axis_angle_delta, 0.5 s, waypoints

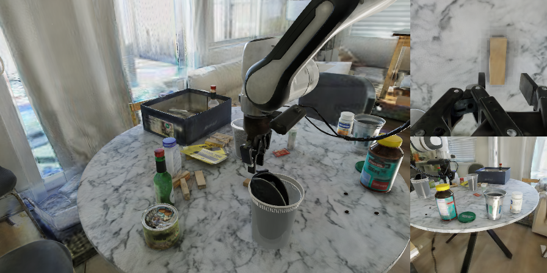R 547 6 76, -2 -1 -100, -26 97 0, 47. Camera 122 503 499, 72 -53 -45, -61 -79 -3

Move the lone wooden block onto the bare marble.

position: -0.3 -0.1 -5.8; rotation: -0.07 -0.79 0.62 2.6; gripper: 4.7
